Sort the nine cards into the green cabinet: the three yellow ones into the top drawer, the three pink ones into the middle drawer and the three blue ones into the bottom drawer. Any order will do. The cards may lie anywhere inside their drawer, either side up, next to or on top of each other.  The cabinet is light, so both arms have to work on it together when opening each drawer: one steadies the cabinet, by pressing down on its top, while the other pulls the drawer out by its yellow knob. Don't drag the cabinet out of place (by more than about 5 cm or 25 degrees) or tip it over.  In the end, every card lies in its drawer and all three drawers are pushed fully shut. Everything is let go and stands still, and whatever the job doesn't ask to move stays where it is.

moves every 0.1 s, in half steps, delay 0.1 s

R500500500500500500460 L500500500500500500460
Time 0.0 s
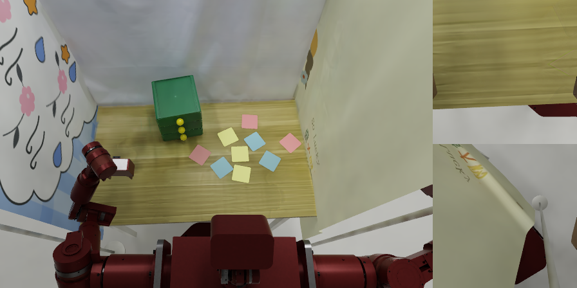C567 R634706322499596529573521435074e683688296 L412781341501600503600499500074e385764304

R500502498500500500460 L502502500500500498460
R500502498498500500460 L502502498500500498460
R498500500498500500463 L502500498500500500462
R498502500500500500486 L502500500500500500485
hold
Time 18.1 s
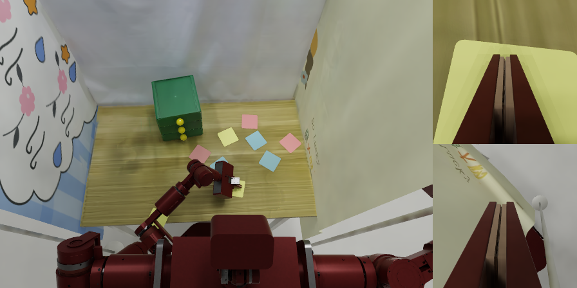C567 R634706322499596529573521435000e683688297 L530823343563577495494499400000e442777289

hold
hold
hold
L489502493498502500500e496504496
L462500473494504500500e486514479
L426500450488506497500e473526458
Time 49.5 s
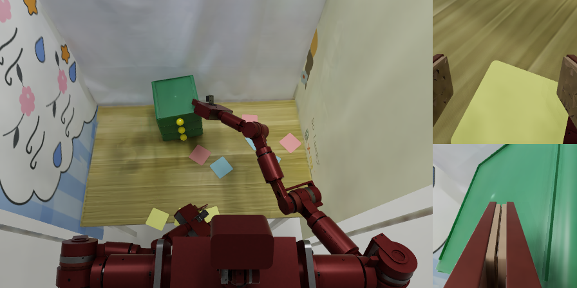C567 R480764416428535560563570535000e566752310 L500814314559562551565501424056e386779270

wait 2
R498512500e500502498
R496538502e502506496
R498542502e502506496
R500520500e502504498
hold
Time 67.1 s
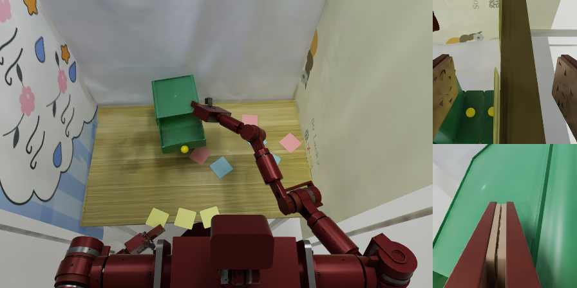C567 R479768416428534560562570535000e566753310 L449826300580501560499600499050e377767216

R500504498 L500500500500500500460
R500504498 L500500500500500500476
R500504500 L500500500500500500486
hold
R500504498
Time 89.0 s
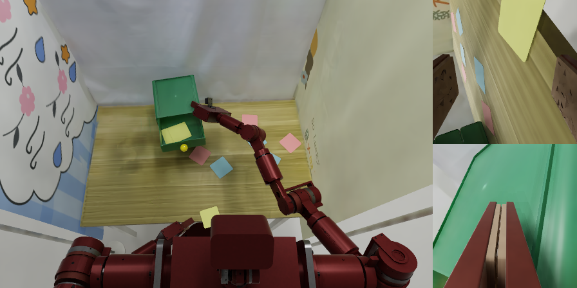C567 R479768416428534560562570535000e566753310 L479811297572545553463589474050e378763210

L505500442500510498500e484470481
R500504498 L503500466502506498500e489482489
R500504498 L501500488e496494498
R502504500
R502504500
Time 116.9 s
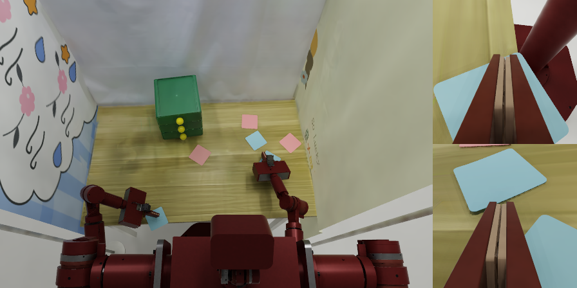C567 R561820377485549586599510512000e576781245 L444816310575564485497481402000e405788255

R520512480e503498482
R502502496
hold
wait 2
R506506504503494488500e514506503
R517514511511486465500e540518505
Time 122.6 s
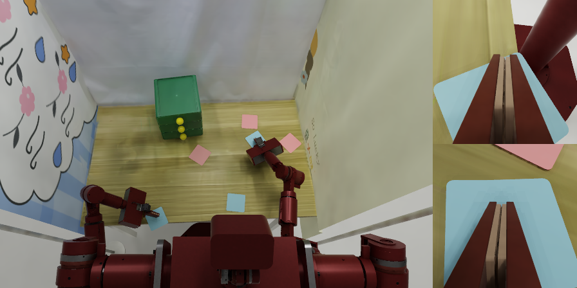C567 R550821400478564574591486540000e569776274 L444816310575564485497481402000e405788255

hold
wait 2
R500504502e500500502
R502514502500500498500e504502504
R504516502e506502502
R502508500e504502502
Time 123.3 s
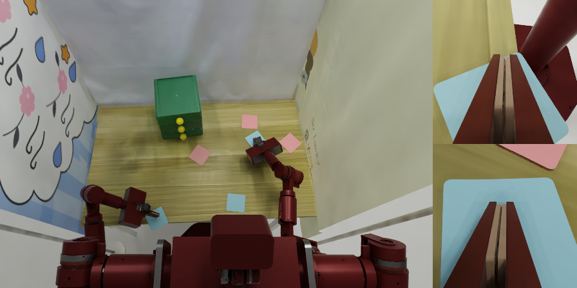C567 R550822401478563574591485540000e569776274 L444816310575564485497481402000e405788255

hold
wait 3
R498502494e500502498
R493502481498502500500e505508484
R485504463496502502500e512516471
R474504444496502504500e518520455
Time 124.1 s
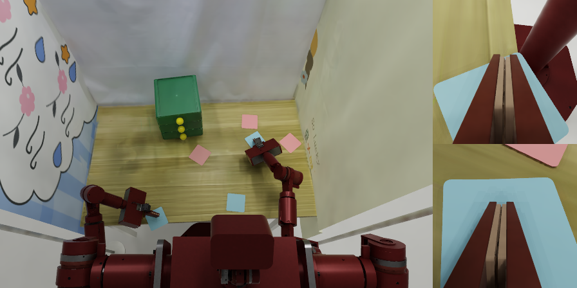C567 R548822397478564574591486539000e571778271 L444816310575564485497481402000e405788255

R460504426495502508500e521522443
R447504409493500507500e525522436
R436504396491498509500e528520432
R431504390491498511500e528516432
R433506388491498513500e527512434
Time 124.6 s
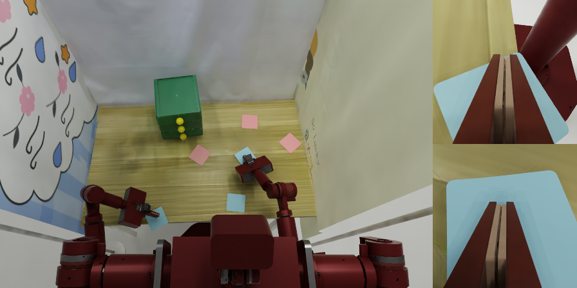C567 R533823373472566570592499538000e577783256 L444816310575564485497481402000e405788255

R440504397491496511500e525508444
R453504416491496509500e519504459
R472504448494498505500e512502477
R492502479e505500492
R498502496
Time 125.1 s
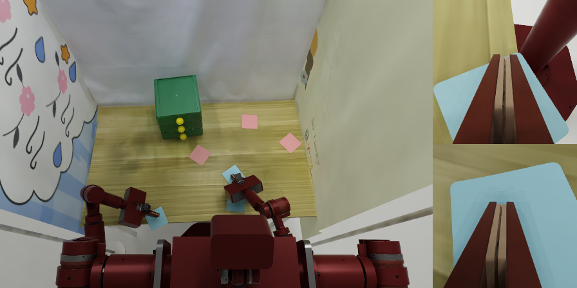C567 R522823355466568565591508540000e581784245 L444816310575564485497481402000e405788255

hold
hold
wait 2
R500472498
R502442498
R500462500
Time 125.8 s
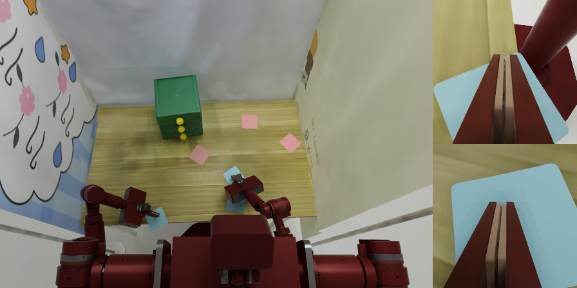C567 R523818354466569564591508540000e581784245 L444816310575564485497481402000e405788255

R500492500e511506511
Re515508511
hold
hold
hold
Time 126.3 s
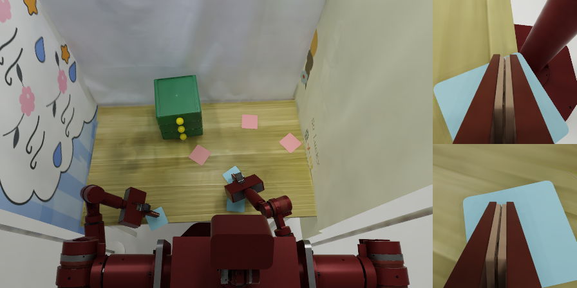C567 R523817354466569564591507540000e580784250 L444816310575564485497481402000e405788255

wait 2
R488486525503502506500e493498517
R461446587510506527500e475494556
R434392651516512549500e456484597
R425344683521518566500e446468620
R434322673520518570500e446456616
R453336639515516561500e454454597
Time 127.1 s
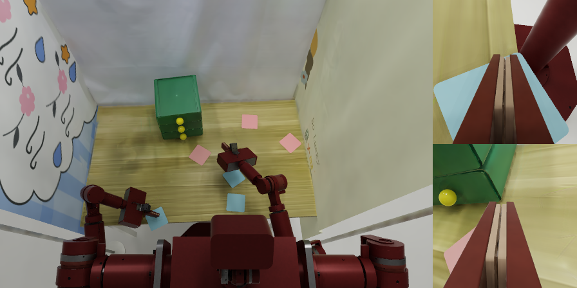C567 R508786391450538578584544533000e572780267 L444816310575564485497481402000e405788255

R473390584509510539500e471466560
R492456529503502514500e490486523
R498492504
hold
hold
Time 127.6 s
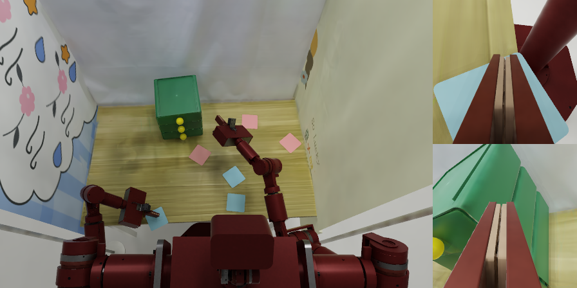C567 R504771402447526581576557531000e567773281 L444816310575564485497481402000e405788255

hold
R492500505e499496510
R472494522496494504500e499486536
R451484538491488509500e498472568
R436472549487488513500e499456588
R432464553483486511500e498442596
R438458549485486509500e498434594
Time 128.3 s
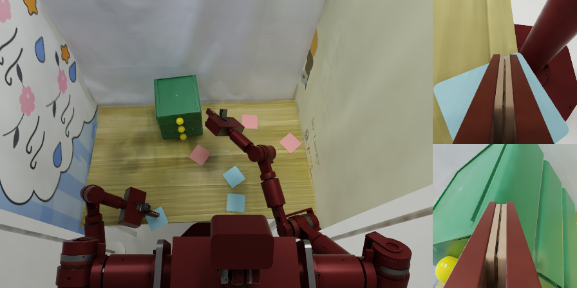C567 R491768412438530572568566532000e567765295 L444816310575564485497481402000e405788255

R447456540485488509500e499434580
R459462531488492505500e499442562
R478474518494496503500e499462536
R492488505e499486512
R498500500
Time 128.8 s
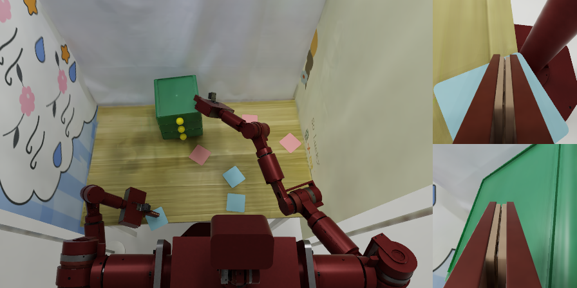C567 R482760419432532566563572530000e566753310 L444816310575564485497481402000e405788255

hold
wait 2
R494520502e500498502
R486558505e500498502
R488564505e500498502
R496532502e500498500
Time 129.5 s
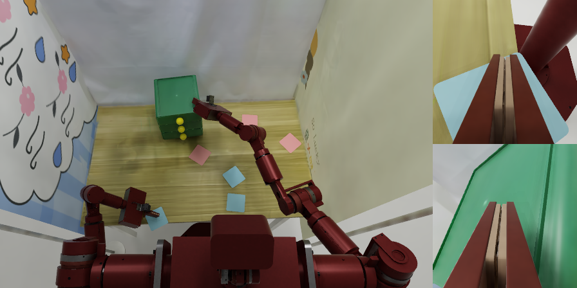C567 R480768420431532566562572530000e566753310 L444816310575564485497481402000e405788255

R500508500
R500504498
R500504498
R500504498
R498506498
R498506498
R500504498
R500504498
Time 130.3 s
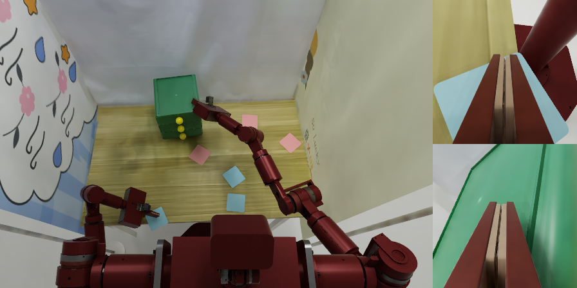C567 R480768420431531566562573530000e566753310 L444816310575564485497481402000e405788255

R500504498 L508502505e502500502
R500504498 L529504518e503500510
R498504498 L557504535500498500500e508500521
R498504498 L582506547500496500500e512498529
R500504498 L606508555e515498537
R500504500 L624506554502496502500e521496544
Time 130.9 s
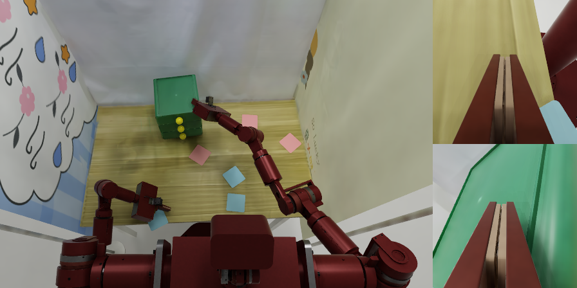C567 R480768420431531566562572530000e566753310 L462818320575565486498480402000e407788261

R500504500 L638506549502494502500e524494544
R500504498 L647508540504496500500e526492548
R500504498 L648506530506498500500e528490550
R500504498 L645506518506498500500e530488551
R498504498 L636506507506498500500e530488547
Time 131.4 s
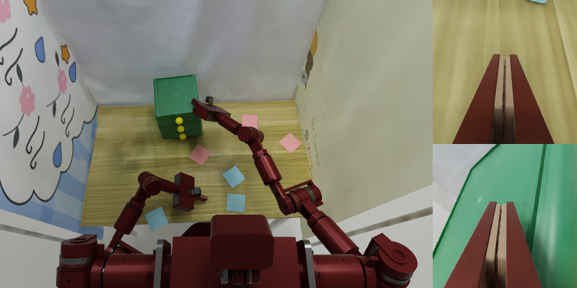C567 R479768420431531566562573530000e566753310 L501820329575566491503483401000e414786273

R498504498 L623506498506500500500e529488540
R500504498 L605506492508500499500e525488534
R500504498 L583506489508500499500e520490526
R500504498 L559504489e516492519
R500504498 L533502495e511496511
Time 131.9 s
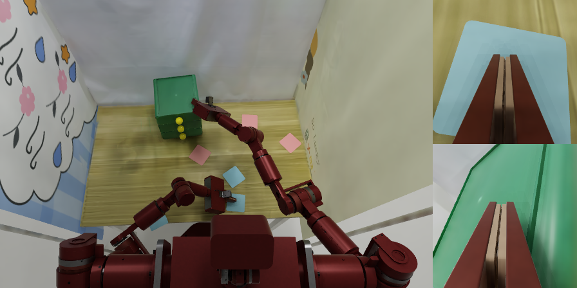C567 R479768420431531566562572530000e566753310 L527822327575566495504489401000e420783281

R500504498 L512502499e502498502
R500504500
R500504500
R500504498
R500504498
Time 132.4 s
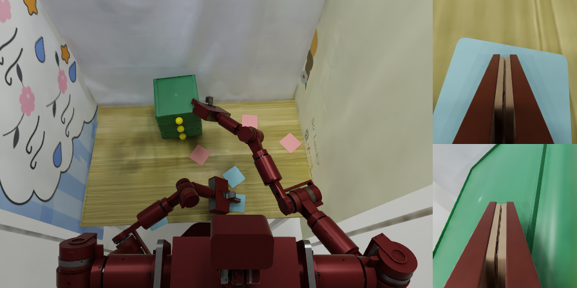C567 R479768419431531566562573530000e566753310 L529822327575566495504489401000e421783283

R500504498
R500504498
R498504498
R500506498
R500504500 L504504498502502498500e498500498
R498504500 L510514499506502498500e500500502
R500504498 L512516499506502500500e502498502
R500504498 L506506500e504498502
R500504498 L500502500
R500504498
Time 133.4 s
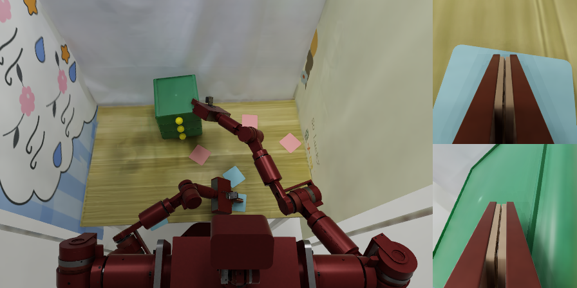C567 R479768420431531566562573530000e566753310 L532823328576565497502493400000e422782283

R500504498
R500504500
R500504500
R500504498
R500504498
R500504498
R500504498 L488502495e495502494
R500504500 L459502487496504504500e484508479
R500504500 L420502475494506505500e471514460
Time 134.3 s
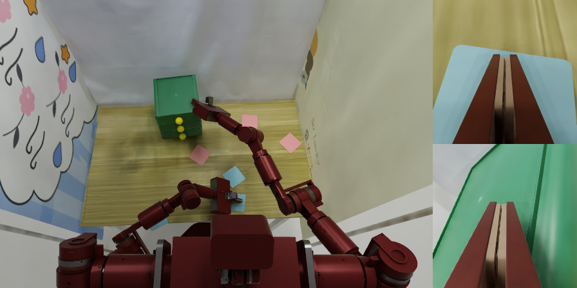C567 R479768420431531566562573530000e566753310 L528823327575566495501492400000e419783280

R500504498 L384502465493506509500e459518442
R500504498 L363502457491508511500e455516434
R500506498 L353504452493508511500e456514430
R500504498 L362504451495506512500e457508432
R500504498 L385502455495506512500e466504447
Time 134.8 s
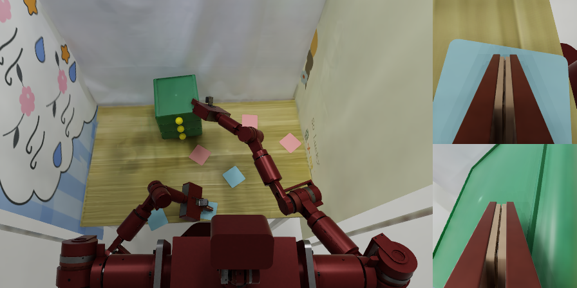C567 R479768419431531566562573530000e566753310 L492823316568572486495486401000e410787267

R500504500 L428502470495504508500e481502468
R500504500 L473502488e493500487
R500504498 L496502498
R500504498
R500504498
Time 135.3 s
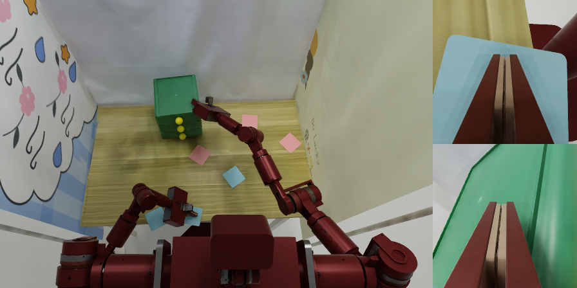C567 R479768419431531566562573530000e566753310 L483823312565574484494484401000e406787261

R500504498
R500504500
R500504500
R500504498
R500506498
R500504500 L488500495
L477500490
R500504498 L475502490
R500504498 L477502492
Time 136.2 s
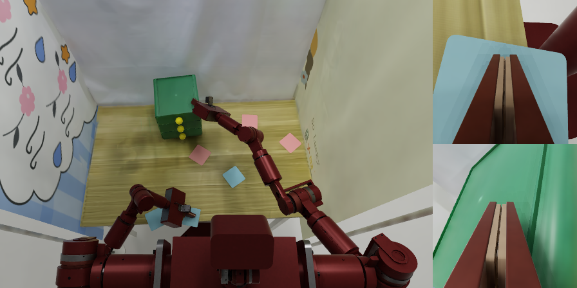C567 R479768420431531566562573530000e566753310 L480823311565574484494484401000e404787259

R500504498 L479500492
R500504498 L481502492
R500504498 L485502493
R500504500 L490502495
R500504500 L494502498
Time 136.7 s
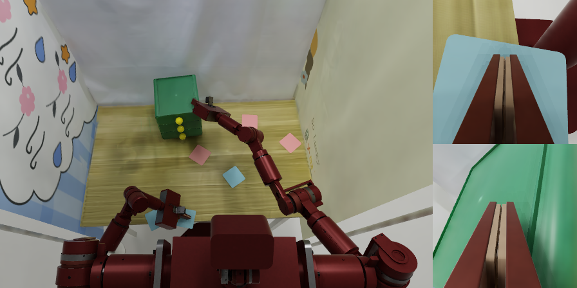C567 R479768419431531566562573530000e566753310 L475823309565574484494484401000e401787257

R500504498
R500504498 L500470498
R500504498 L500440498
R500504498 L500462502
R500504500 L500492502
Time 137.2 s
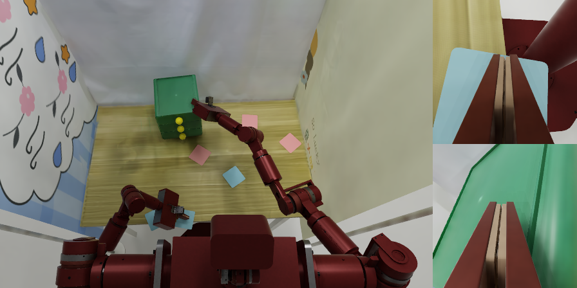C567 R479768419431531566562573530000e566753310 L475816308565574484494483402000e401786258

R500504500
R500504498
R500504498
R500504500
R500504498
R500504498
R500506498
R500504500 L507502507502498498500e504500500
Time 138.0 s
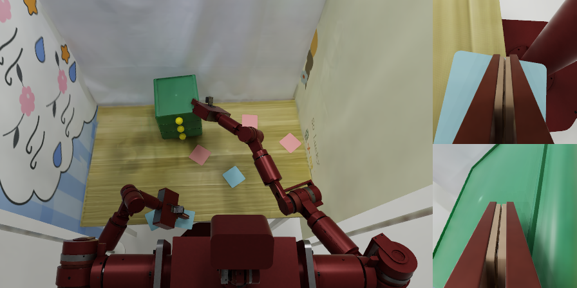C567 R479768419431531566562573530000e566753310 L475816308565574483494483402000e402787260

L530504531503494492500e517502507
R500504498 L557504559503490482500e537506519
R500504498 L579504585506486476500e552506528
R500504498 L594504600506482474500e564504533
R500504498 L604504609506478472500e571500536
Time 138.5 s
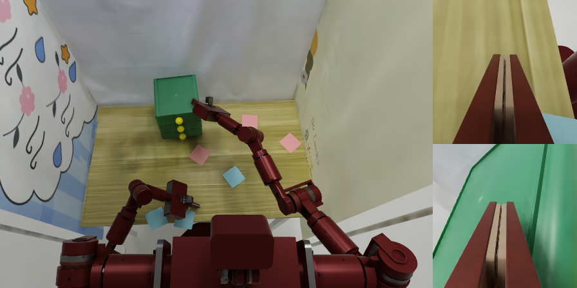C567 R479768419431531566562573530000e566753310 L491818326577563494502488401000e412787264

R500504500 L608504609508478473500e573496536
R500504500 L606506603508478475500e575492536
R500504498 L601506592506480478500e573488534
R500504498 L590506576505482482500e566486531
R500504498 L578506556505484486500e554486522
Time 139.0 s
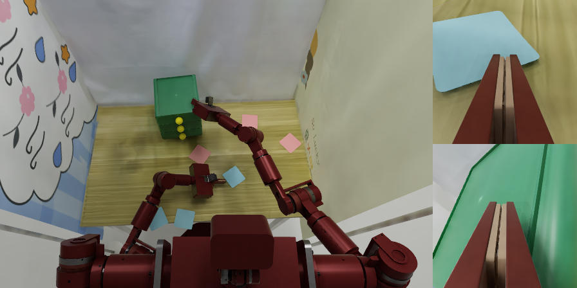C567 R479768419431531566562573530000e566753310 L518821352588545515520492402000e430786273

R500504500 L557506539505490492500e543488516
R500504500 L534502521502494496500e525492510
R500504498 L513500507e508496505
R500504498
R500504498
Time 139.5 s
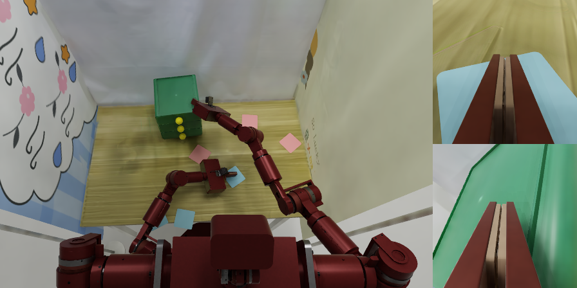C567 R479768420431531566562573530000e566753310 L526821358589541521525494404000e437784276

R500506498
R500504498
hold
R500504500
R500504500
R500504498
R500504498 L504504500e504498504
R500504500 L514514503e509496507
R500504500 L516516503e511496507
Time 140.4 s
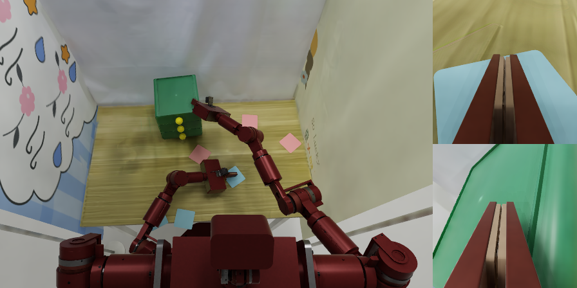C567 R479768419431531566562573530000e566753310 L528822358589540521526494404000e437783276

R500504498 L506508500e506498502
R500504498
R500504498
R500504500
R500504500
R500504498
